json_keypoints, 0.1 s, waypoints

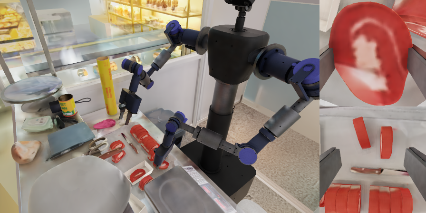R 576 -193 247, 41 4 -91, 9 -100 0, 59. L 486 57 56, 8 -18 -98, -90 -43 1, 61. Camera 897 658 948, -46 -68 -56, -83 56 0
{"right": {"points": [527.1, -197.8, 357.0, 572.3, -153.7, 247.6, 579.5, -232.3, 247.3]}, "left": {"points": [476.6, 78.9, 173.9, 449.3, 39.6, 56.7, 522.4, 74.1, 56.0]}}

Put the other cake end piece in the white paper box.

{"right": {"points": [525.8, -192.1, 355.6, 571.0, -149.5, 245.5, 577.5, -228.5, 246.2]}, "left": {"points": [484.7, 72.3, 214.1, 458.6, 34.5, 96.5, 529.7, 68.1, 96.2]}}
